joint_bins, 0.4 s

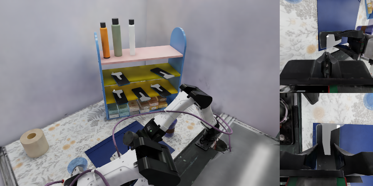R joints 70 121 80 -4 -15 -13, 143 206 29, 0 73 -69, 100 0 -1, 44. L joints 55 64 35 -76 47 50, 127 301 85, 49 -58 -65, 1 -75 67, 1. Camera -201 457 750, 60 -59 -54, -70 -71 0

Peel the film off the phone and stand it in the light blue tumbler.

128 127 128 134 128 127 131 133 126 142 120 121 132 0
